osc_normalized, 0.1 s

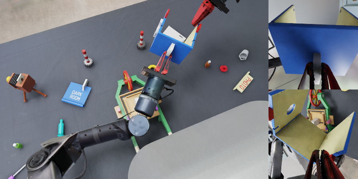R 484 -270 334, -16 67 -73, -23 -74 -63, 0. L 440 -153 278, 66 -72 22, 69 70 20, 10. Camera 169 79 783, 37 -16 -91, -40 -92 0

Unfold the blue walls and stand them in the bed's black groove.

[0.013, 0.012, 0.023, 0.000, 0.000, 0.000, 1.00, 0.000, 0.000, 0.000, 0.000, 0.000, 0.000, 1.00]
